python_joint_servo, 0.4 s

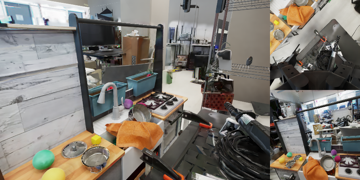R joints -205 -116 116 -90 -90 18, 335 -8 615, 1 0 -100, -69 -73 -1, 85. Camera 181 459 550, 61 -72 -34, -76 -65 0
arm.servo_j([-3.578, -2.027, 2.020, -1.571, -1.569, 0.321])
arm.gripper.move(0.085)

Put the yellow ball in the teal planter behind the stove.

arm.servo_j([-3.504, -1.903, 1.981, -1.658, -1.569, 0.274])
